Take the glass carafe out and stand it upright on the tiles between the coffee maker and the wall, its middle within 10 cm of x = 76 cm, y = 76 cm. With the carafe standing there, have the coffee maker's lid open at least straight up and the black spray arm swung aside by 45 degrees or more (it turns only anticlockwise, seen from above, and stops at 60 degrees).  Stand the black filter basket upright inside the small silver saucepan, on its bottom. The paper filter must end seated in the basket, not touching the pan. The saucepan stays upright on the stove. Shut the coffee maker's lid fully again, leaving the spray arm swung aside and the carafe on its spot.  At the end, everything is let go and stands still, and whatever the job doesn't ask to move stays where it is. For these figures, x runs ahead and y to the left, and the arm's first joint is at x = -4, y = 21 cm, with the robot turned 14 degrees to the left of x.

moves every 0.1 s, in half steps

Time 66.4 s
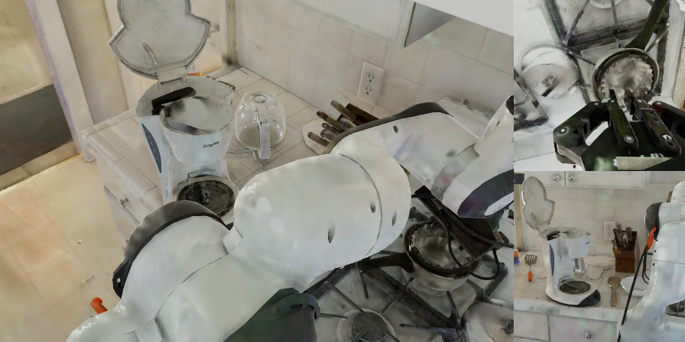C542 R598666382510598518450489586019e491591305

R505500504
R502500503
hold
hold
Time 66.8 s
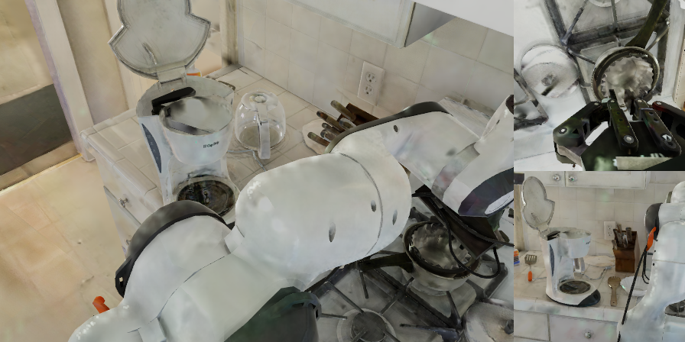C542 R598666383510598518450490586019e491591306

hold
hold
R487494499501500502540
R473490499503498501540
R434478499508498502540
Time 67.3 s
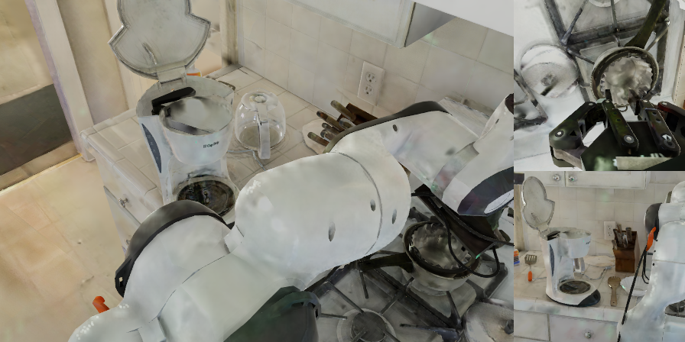C542 R598666383510598518450490586035e490591305

R397464498514496503540
R350450496521494505540
R318440496528492505539
R297438493531492503530
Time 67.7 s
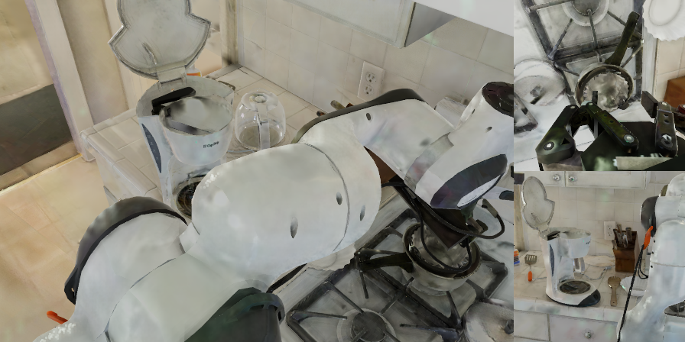C542 R582659385506597524448482584072e480584299

R288440487532490500521
R287444486532490500512
R290446486532490500500
R298442495530492499500
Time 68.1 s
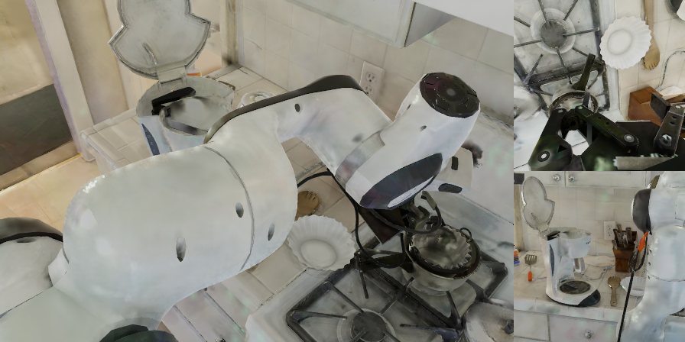C542 R553648387502593536446470579088e461576286

R306438504529494497500
R317430519528498495500
R326424532527502496500
R339418547525506495500
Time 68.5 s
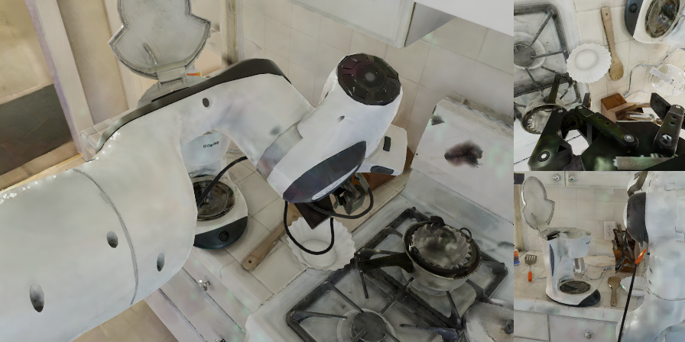C542 R527636392500588547443462573088e446575273

R348414558524508496500
R359412567524508496500
R365412573522508497500
R371410576523508499500
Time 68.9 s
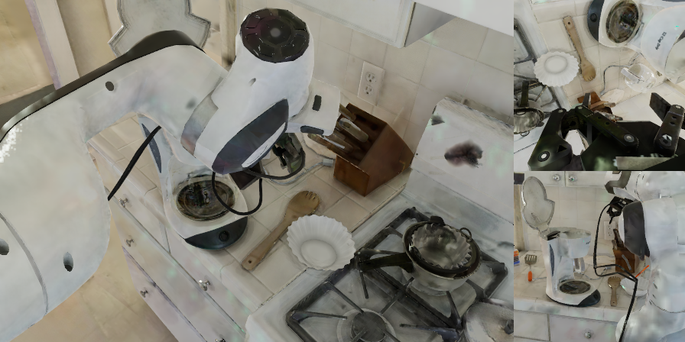C542 R505621402503584554444456570088e438577267

R373406580523510499500
R374400586523510499500
R374400589523508499500
R374398589522508500500
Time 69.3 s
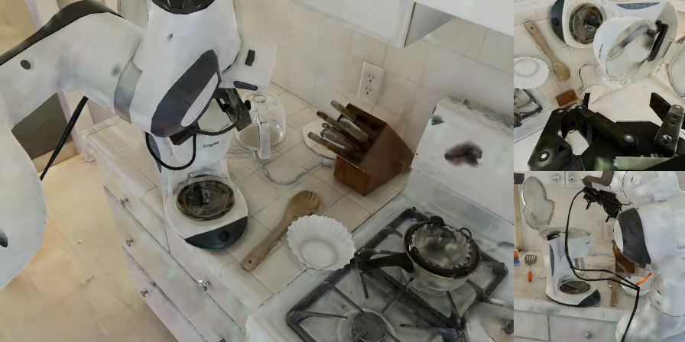C542 R485606414505578562446449568088e434578266

R377400589521508498500
R381400591521508498500
R384400596519508496500
R389406607517506493500
